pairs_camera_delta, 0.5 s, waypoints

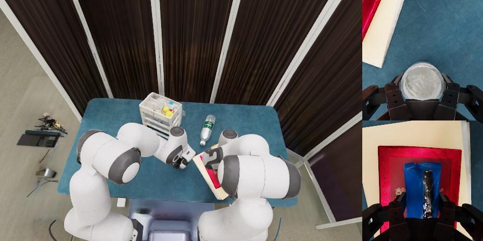R 234 276 1223, 2 65 76, -91 33 -26, 48. L 5 255 1244, 7 62 78, -65 62 -44, 54. Camera 1229, 2 -54 -84

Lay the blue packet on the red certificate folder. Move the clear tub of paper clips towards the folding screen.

R: position x=+8 y=+5 z=+23 rotation rx=+0.4 ry=+0.4 rz=-0.3 grip=+1 | L: position x=-30 y=+62 z=-41 rotation rx=+1.1 ry=+4.7 rz=+7.8 grip=-40
